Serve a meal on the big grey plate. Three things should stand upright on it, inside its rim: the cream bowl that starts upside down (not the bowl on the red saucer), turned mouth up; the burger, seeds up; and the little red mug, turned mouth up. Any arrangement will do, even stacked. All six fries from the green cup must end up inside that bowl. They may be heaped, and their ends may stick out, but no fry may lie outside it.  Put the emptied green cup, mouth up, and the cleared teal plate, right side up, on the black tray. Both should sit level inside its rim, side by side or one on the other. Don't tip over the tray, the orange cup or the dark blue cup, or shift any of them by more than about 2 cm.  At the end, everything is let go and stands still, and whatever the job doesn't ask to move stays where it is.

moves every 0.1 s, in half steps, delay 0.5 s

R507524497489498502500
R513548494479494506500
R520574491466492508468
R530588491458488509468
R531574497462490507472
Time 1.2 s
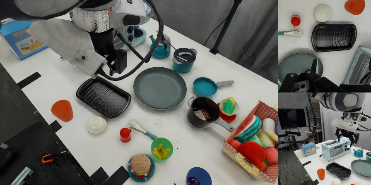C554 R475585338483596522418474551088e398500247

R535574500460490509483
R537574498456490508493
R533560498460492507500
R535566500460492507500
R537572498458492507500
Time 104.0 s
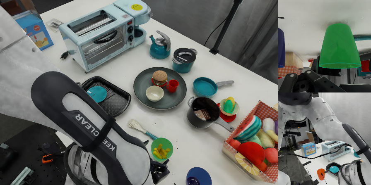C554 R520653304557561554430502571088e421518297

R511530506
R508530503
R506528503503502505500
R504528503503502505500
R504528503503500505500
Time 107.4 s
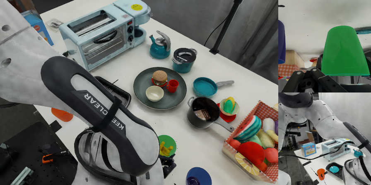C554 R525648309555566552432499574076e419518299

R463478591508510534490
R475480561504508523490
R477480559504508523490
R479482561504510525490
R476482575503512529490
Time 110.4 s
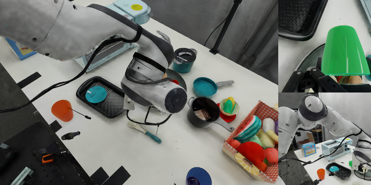C554 R505652376471564571517430570076e433534307

R525468509513498531490
R525468509513498527490
R523468508513498527490
R523468508514498525490
R523468506514500525490
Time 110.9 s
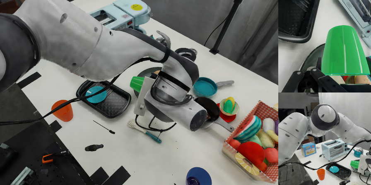C554 R507652376456548576535431564076e445544306

R523466506512500524490
R521466506512498524490
R521464506512498524490
R521462506512498524490
R519462506512498524490
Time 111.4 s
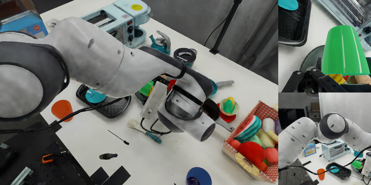C554 R509652375449533579547434559076e454552303

R519460506510498524490
R509458508509498516490
R498456512506498509490
R489454514502496502490
R483452517499496496490e486456501
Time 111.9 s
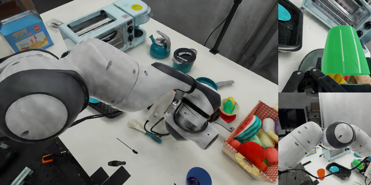C554 R510650375445520581558439554076e459559300

R478450518496498489490e475438506
R475448516495498485490
R472448511490500478490
R466450508488498474490
R469456501490498476490
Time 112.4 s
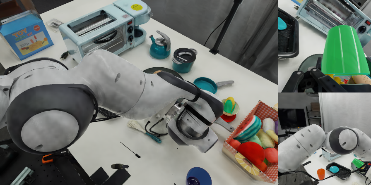C554 R510649376443512582563442552076e462562298

R477462494493498482490
R484468487495500485490
R491474482494500487490
R493478482496500487490
R492476486496498489490
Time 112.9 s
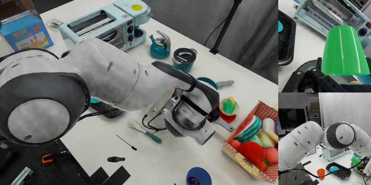C554 R507645380444516581559440553076e459557299

R493472493496498491490
R494474497497498493490
R498480500
R498490500
hold
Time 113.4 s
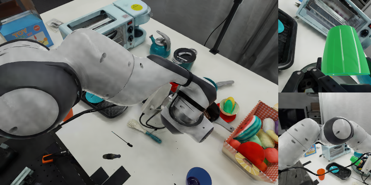C554 R505644379444519581558439554076e457553300

R502508498
R504508501
R504506503
R506504503
R506504503
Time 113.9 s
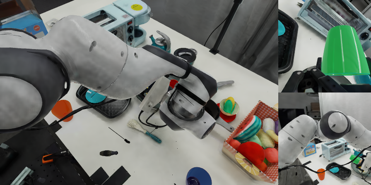C554 R504640379444522580555437556076e454548300

R506504503
R506504503
R506504503
R506502503
R506500503
R504498501
R502496500
R500496500
R500496502
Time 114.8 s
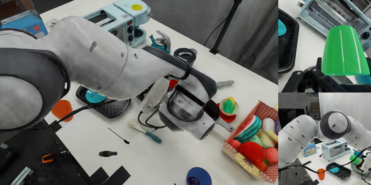C554 R504641378444523580555438556076e454548300

R498496502
R498496502
R492484499503498494490
R488470498504496487490
R479470492509490471490
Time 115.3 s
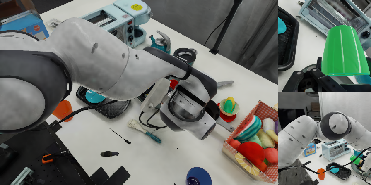C554 R505641378444523580554437556076e454549300

R468474488511486459490
R457482480511482451490
R451492477510482447490
R450498475508484445490
R450498473508484443490
R450498471508484443490
R451496469509484441490
R451496467509484441490
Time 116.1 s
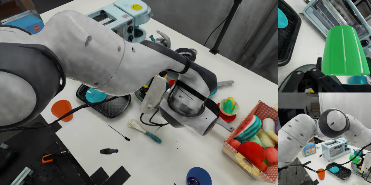C554 R503638378443526578539425553076e453546300

R449494466511482441490
R448494464510482443490
R448494464510482443490
R448494462510482443490
R448494462510482443490
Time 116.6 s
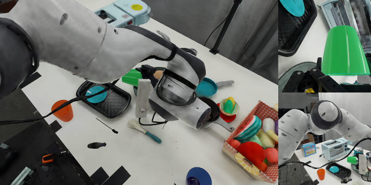C554 R497640377446539574503412548076e445537301

R448492462510482443490
R448492462510482443490
R448492460513480441490
R448492460513480441490e447430442
R450494461512482443490
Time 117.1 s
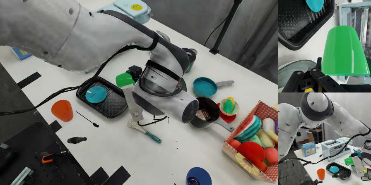C554 R491641375451549572472413540076e437529300

R452494463514482444490
R451494467514482444490
R452496471516482444490
R454498473516484444490
R454502473514484444490
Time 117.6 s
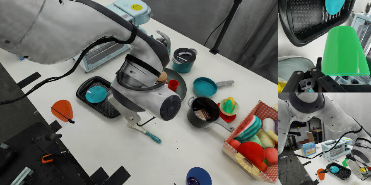C554 R485642371462559571437427527076e429520296

R458506472514484444490
R458508472514482444490
R462512473514482444490
R466516474512482443490
R468522472512482443490
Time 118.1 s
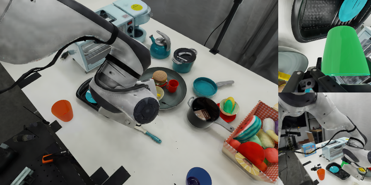C554 R480643369472563573416447514076e424515291

R468528472510482443490
R472532475506486454490
R478536476502490468490
R483530479500494480490
R489530482497496485490
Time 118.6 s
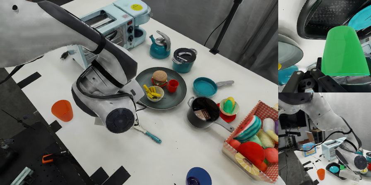C554 R476647368485562577402479498076e421513289

R491530484498498489490
R490528486497498493490
R490528488497498493490
R492528490
R493526493
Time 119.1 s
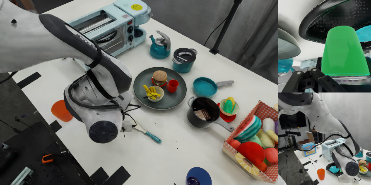C554 R473652366492560579400497492076e420513291

R495522493
R497516495
R497512495
R497510493
R496510491
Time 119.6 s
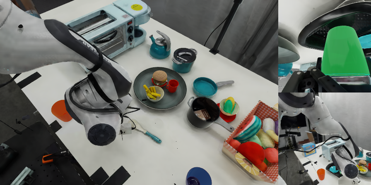C554 R473656365492561579400498492076e421515293

R496510491499500496514
R496510491499500496513
R494510491498500498513
R494508491498500500507
R495500495
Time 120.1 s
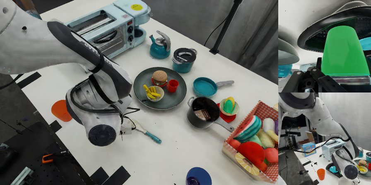C554 R473657366492561579400498492076e421516294

R496494499
R500492502
R500492500
R500492500
R502492500
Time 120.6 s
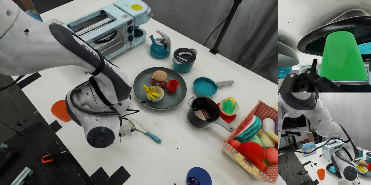C554 R472659364493562578400500492088e421516295

R502492500
R502492500
R500492500
R500494498
R500496498
R501498496
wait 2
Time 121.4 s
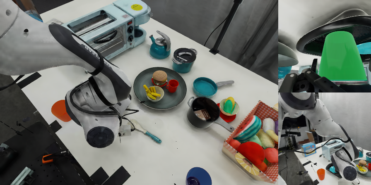C554 R472658365493561579400500491088e421516295

hold
hold
hold
R501486486
R501470470
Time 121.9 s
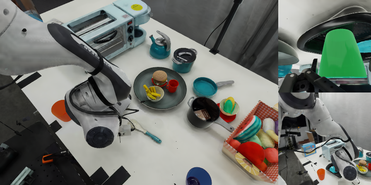C554 R472658365493561579400500492088e421515294

R505446452500502502500
R503424436499504506500
R508416443493514515460
R510414455491524525460
R511422472488532530460
R511434484488534534460
R513444486485536536466
R517452487483536536477
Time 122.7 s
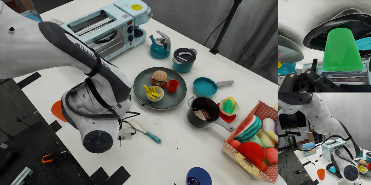C554 R474653358495563578400499495087e420512288

R521454485481538535487
R523454484480538535500
R527452485480538533500
R531450485480538533500
R537452486480540531500
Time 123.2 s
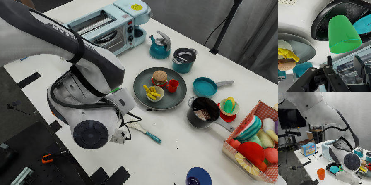C554 R478640353500568574404480518038e415505273

R541456489478540531500
R548464492476540530500
R554472493476540530500
R561484499474542530500
R564496505472542530500
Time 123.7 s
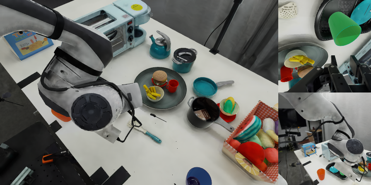C554 R483632349501577564418464544030e413502265

R563506513470542529500
R566518520468540531500
R564528528464542530500
R563532534462542528500
R562534542461542525500
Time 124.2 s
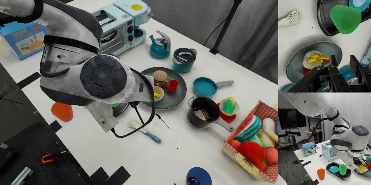C554 R492623348502585553443458570030e413502262

R557534547461542524500
R553534556462544522500
R548534561460544521500
R537544566458546517500
R529556566459548513500
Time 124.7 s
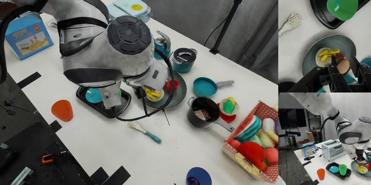C554 R500621352500591542468461586030e415504269

R520576558460548509500
R511592551460550507500
R511600539462548505500
R513596529465544504500
R517582517469536503500
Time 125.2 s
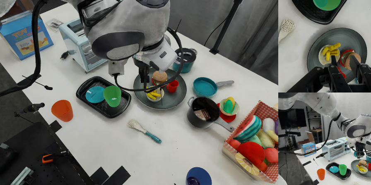C554 R506622364498596527499473596030e418509284

R517570509473528501500
R516560503477520502500
R511554498481514503500
R507550495483512503500
R505548495485510503500
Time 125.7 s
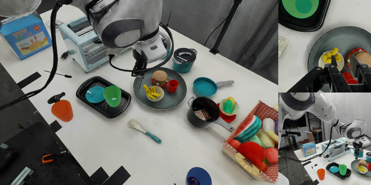C554 R505633374500599513529488595030e419518299

R503546496485508503500
R501546496485508503500
R500548498487508504500
R499544496487506504500e514530525
R499538494489504504500
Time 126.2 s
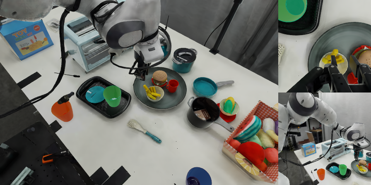C554 R507640376501600507540493591030e419524306

R499534494489502504500
R499530494489502504500
R499530494489500504500
R499530494489500504500
R501528494491500504500
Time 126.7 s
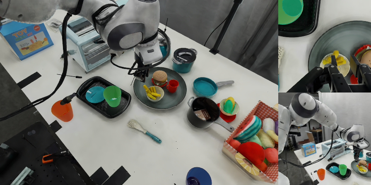C554 R507643377502600505544495590030e420526308

R503520496493500503500
R505510497
hold
R500494500
R496494501
